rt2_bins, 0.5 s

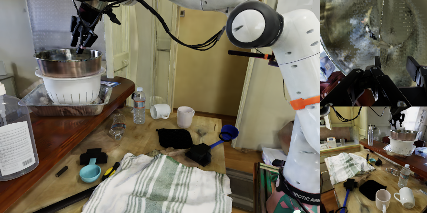R 817 8 419, 47 7 -88, -86 29 -43, 41. Camera 218 630 539, 34 -85 -39, -92 -39 5

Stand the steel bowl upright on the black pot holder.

0 93 142 122 150 135 124 133
